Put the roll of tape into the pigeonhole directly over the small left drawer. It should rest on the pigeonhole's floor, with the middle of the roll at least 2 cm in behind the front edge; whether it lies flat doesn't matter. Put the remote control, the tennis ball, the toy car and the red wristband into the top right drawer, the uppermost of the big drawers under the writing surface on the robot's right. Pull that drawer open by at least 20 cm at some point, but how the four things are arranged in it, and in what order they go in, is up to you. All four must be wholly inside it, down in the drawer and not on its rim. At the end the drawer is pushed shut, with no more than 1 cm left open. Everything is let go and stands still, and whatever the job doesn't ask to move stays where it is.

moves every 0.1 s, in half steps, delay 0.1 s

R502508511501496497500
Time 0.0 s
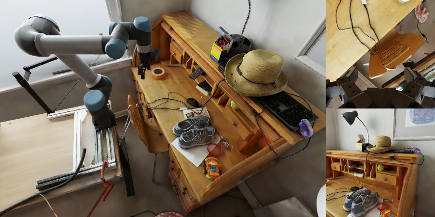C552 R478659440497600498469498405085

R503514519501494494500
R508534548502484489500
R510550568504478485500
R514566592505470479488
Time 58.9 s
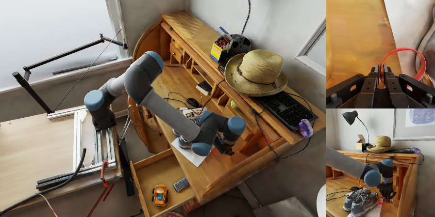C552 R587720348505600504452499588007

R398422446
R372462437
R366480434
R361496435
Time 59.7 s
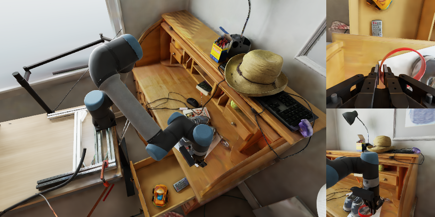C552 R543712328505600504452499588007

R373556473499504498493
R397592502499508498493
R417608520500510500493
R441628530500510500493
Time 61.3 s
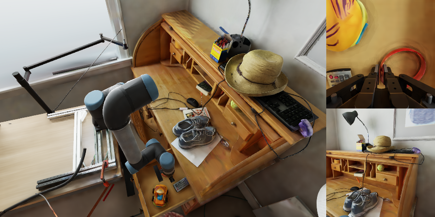C552 R514781331506600503459500591012

R501500497500500500507
hold
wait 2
R498486501
R498472501
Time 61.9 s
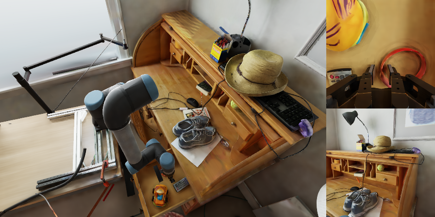C552 R514781330506600503459500591024

R497430499500500500510
R498400497500500500510
R498366497499500498510
R499356498
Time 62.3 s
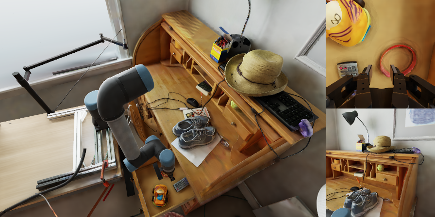C552 R514765330506600503459499591034

R503350501503498493509
R507350503506496491509
R513354505510494483509
R516354506511492480500
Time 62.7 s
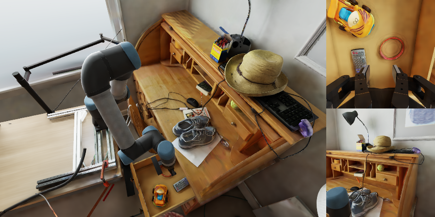C552 R514742331510599506458498591043

R524360508514490474500
R527362508514490471500
R533366509516490467500
R533366509516488467500
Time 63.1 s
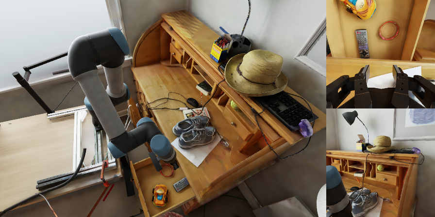C552 R519717332525595517452497588043

R539370515518488466500
R543374521521488467500
R556386532522488465500
R564392537521488464500
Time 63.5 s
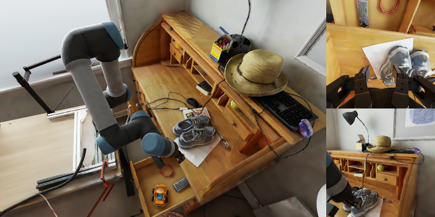C552 R528691337545583533444497583043

R577410547521488464508
R586420555522488465508
R596442567524490467507
R600454572525490469500
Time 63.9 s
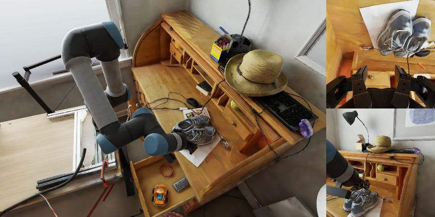C552 R541678345557568546438498579051

R606474578524492472510
R607484580524492472510
R608494581523492473510
R608494581523492473500
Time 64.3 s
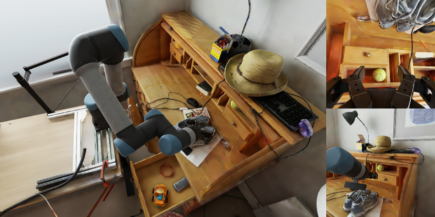C552 R562673360566545560434498575061

R609496583524492474511
R609496583524492474511
R599496575520492477510
R590498569520492479500
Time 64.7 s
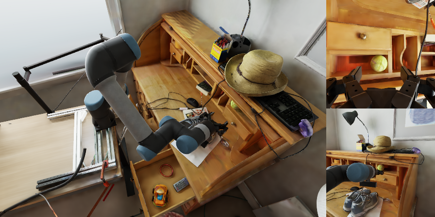C552 R582672375569524568430499571072

R564498551514494485500
R544500536510496490500
R518498516
R508502509
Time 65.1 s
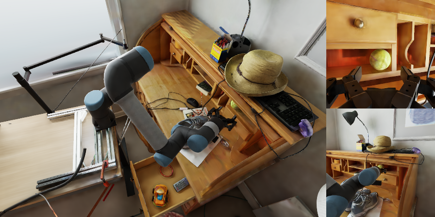C552 R591672381569515571428500569072

hold
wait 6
R507500503500496500500
R514500507500492500500
R520500511500488500500
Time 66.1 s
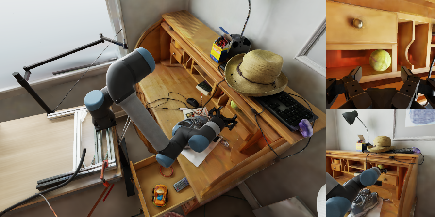C552 R593673382567514573426499568072

R518498512499486498500
R517494510499486498500
R517492510499488498500
R518492509499488498500
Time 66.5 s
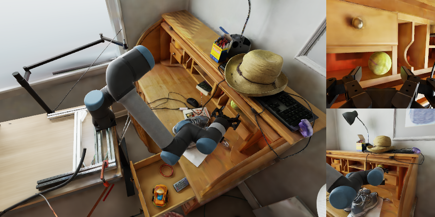C552 R596674384560514578421499561072

R518494509499488498500
R518494509497486499500
R517498510497488499500
R518500512499488498500
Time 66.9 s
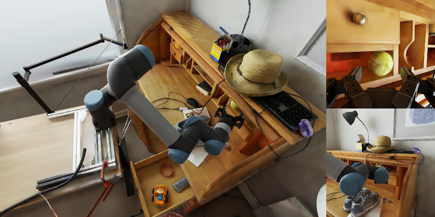C552 R599673386555515582417499555072

R518502509500488500500
R513500505500492500500
R504502502
hold
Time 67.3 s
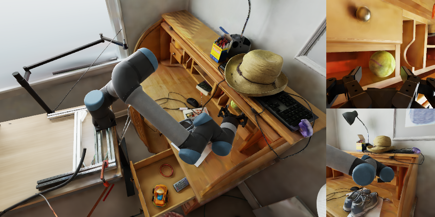C552 R602673387550515586414500550072

hold
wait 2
R504500509500498500500
R511502519502496499500
R520504533503492498500
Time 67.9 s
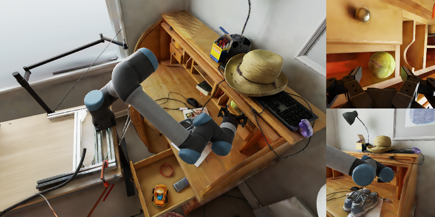C552 R603673389549515586413500549072

R524508539503490498500
R522506536503494498500
R516506528
R511504519
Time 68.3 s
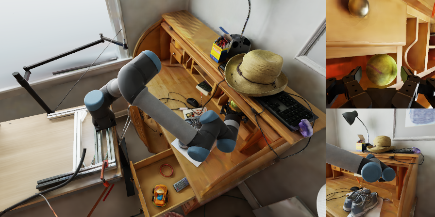C552 R606674395545512588411500546072

R510502518
R505502511500498500460
R502502506500498500460
R501502502500500500460
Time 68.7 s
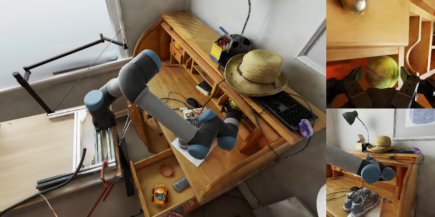C552 R607674397545512589411500545059

R501504502500500500460
R498504501501500502460
R498504501500500500460
hold
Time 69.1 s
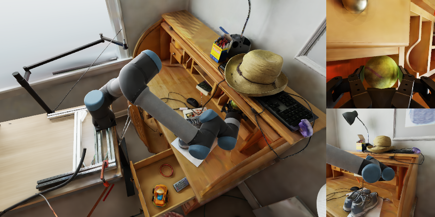C552 R608674397545512588411500545059

hold
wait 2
R498498501
R498494501
R487496492
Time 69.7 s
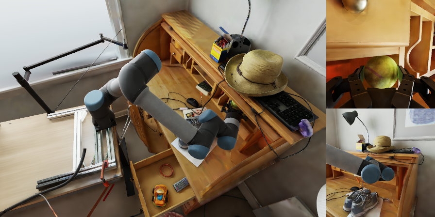C552 R608674397545512588411500546059

R478496481
R461496468497504502490
R451498460493506504490
R433498444481510511490
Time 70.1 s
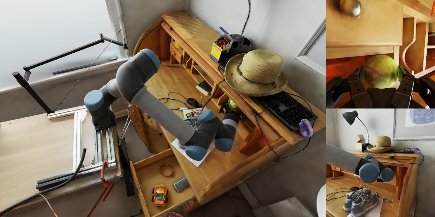C552 R603674394546513588412499547059

R423498433472514516490
R411498425466518521490
R405500424469520521490
R400508423470520523490
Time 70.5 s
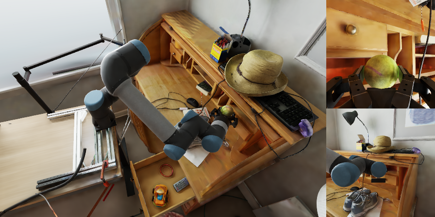C552 R586676381551536578417498556059

R397514427472522524490
R397520430475522524490
R395524431479522522490
R392526430480522523490
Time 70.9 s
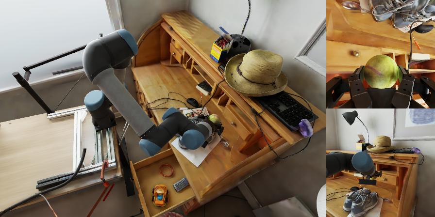C552 R569679370554554565425496565059

R391526432480524523490
R394526432480524523490
R394526432480524523490
R394526432478522525490
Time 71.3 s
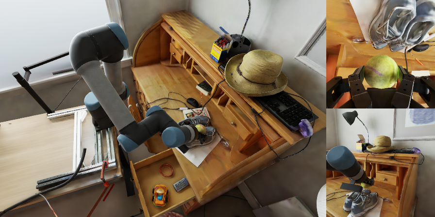C552 R550685358552569549436494576059

R392526433478524525490
R395534434480522523490
R396538435480524523490
R404560444480520523490
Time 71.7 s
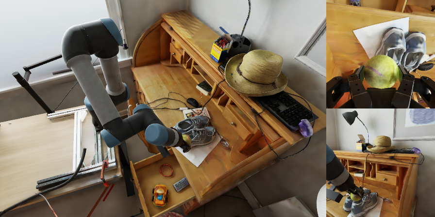C552 R528693344545584530450496586059

R411576451479518526490
R431604469482512524490
R446618481484510523490
R467634498489506520490
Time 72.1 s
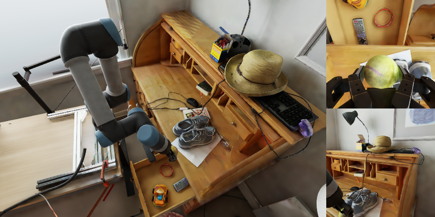C552 R515708338534592517458499591059

R479638505491502518490
R489642512494500516490
R491644511494500516490
R492646510496500512490
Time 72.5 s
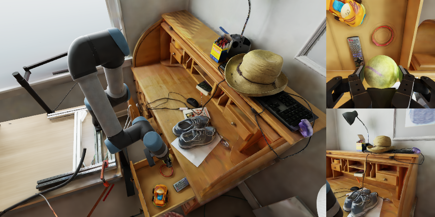C552 R511736339522597510460500591059

R495646506497500509490
R496640505
R499634503
R501608502
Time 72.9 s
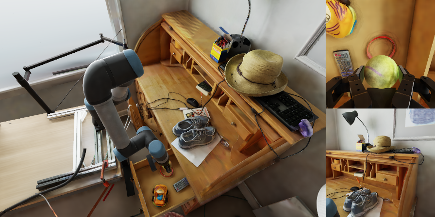C552 R510760340518598508460500592059

R502584499
R502554499
R503542498
R503522498499500498517
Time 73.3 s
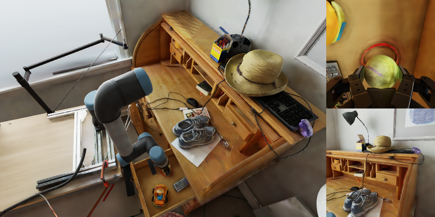C552 R510774340518598509460499592059

R502510496499500498517
R501502497500500500517
R502502499502500499513
hold
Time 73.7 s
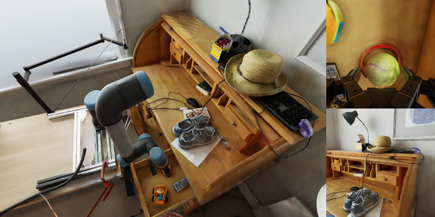C552 R510776340518598508460500592076

hold
hold
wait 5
R499484498
R496470498
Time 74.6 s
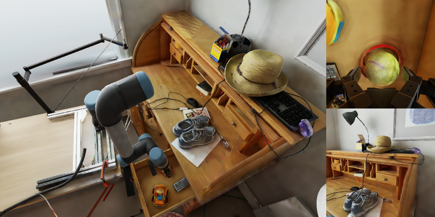C552 R510776340519598509460500592076

R495430496
R492402496
R484370487
R475362481
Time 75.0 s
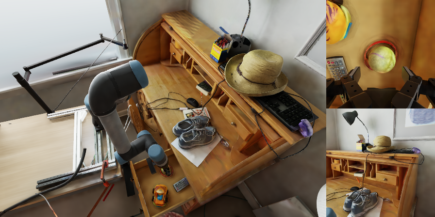C552 R509763339519598509460499592076

R454372454501496494500
R439390435503496493500
R418428411505494489500
R412454402505494489500
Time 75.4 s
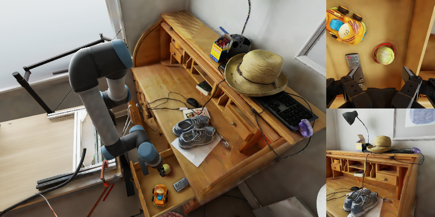C552 R500742330521597511458499591076

R405480393505494487500
R409486390504494488500
R406490390504494488500
R406492390504494488500
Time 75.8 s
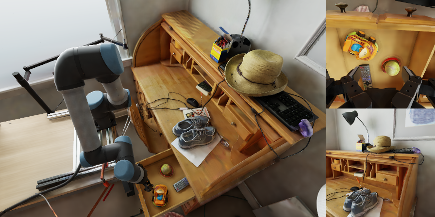C552 R483738311528595516454499589076

R411506394507494488500
R417520399507494488500
R443556423504496492500
R462584444503498493500
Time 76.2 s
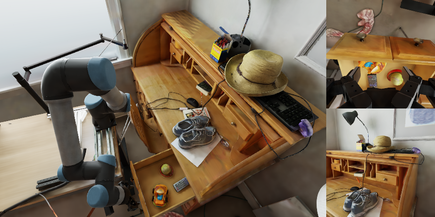C552 R465741290535591521451499587076

R491608472
R504612488
R512586499
R509556499
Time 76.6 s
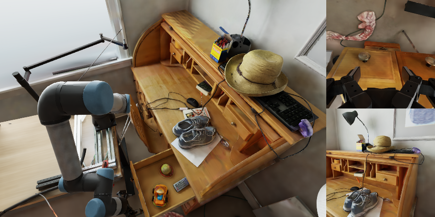C552 R464759287536591522451499587076

R504522499
R504508499
hold
hold
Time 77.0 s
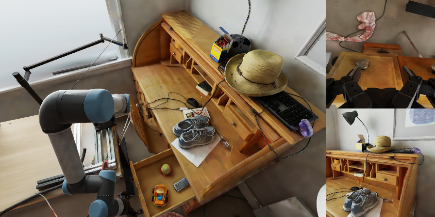C552 R465764287536591521451499587076

R512500504
R521500510
R535500515
R541500521
R566500530
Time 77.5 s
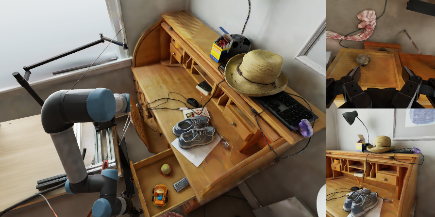C552 R470764289536591521451499587076

R586500541
R609500550
R614500553
R620500556
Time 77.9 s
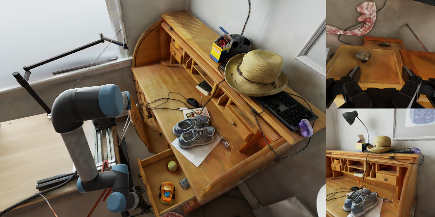C552 R485764295536591521451499587076

R620500556
R620500556
R619500555
R619500555
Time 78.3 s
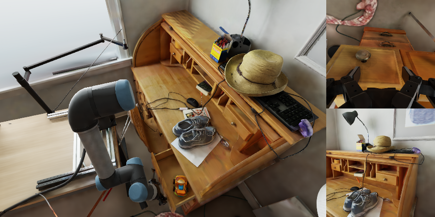C552 R509764306536591521451499587076

R617500556
R599500546
R581500537
R553500525
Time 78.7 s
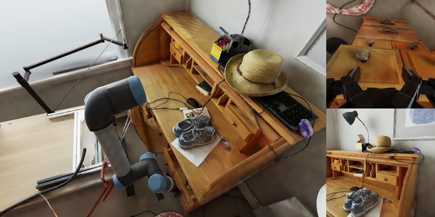C552 R527764314536591521451499587076

R540500519
R529500514
R528500513
R517500508
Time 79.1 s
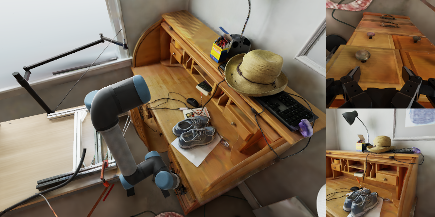C552 R532764317536591521451499587076

R508500504
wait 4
R492494498
R481488493
R458464480
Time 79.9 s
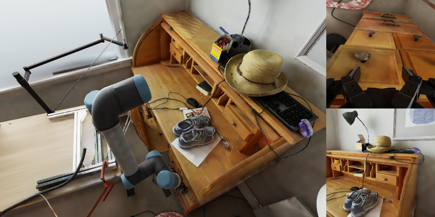C552 R532763317536591521450499587076

R440444473
R433424468
R438420472
R455434477
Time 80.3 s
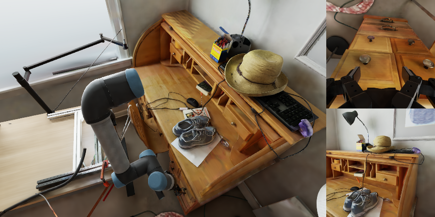C552 R522752312536591522450499587076

R468454485
R486478493
R491490497
R496496498
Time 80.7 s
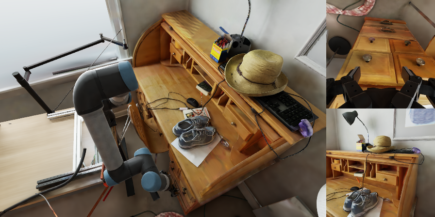C552 R518747310536591522450499587076

R496496498
R497496499
R497496499
hold
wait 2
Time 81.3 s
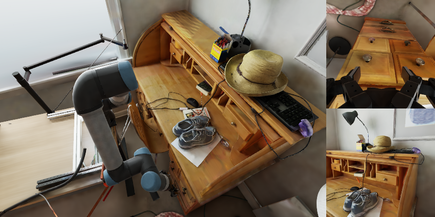C552 R518746310536591521450499587076

hold
hold
hold
hold
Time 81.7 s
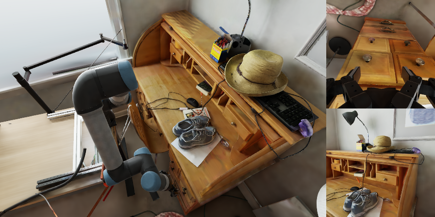C552 R518746310536591521450499587076

hold
hold
hold
hold
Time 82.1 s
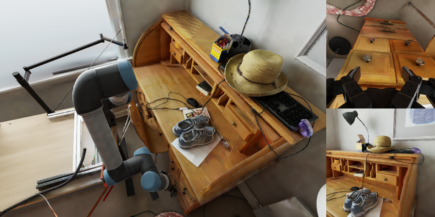C552 R518746310536591521450499587076

hold
hold
hold
